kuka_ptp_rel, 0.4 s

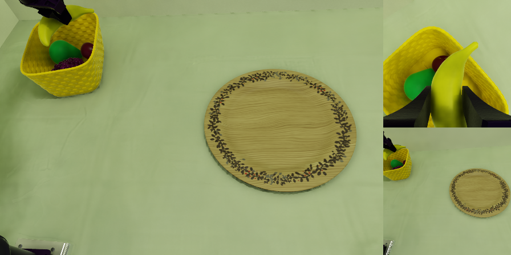R joints 6 117 -102 -8 58 43, 493 26 170, 37 -9 -93, -53 -84 -13, 35. Camera -31 -333 511, 54 12 -83, 5 -99 -11

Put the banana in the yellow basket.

PTP_REL {A1 2.91, A2 3.18, A3 -5.47, A4 -0.42, A5 3.22, A6 3.81}
GRIP(0.0)
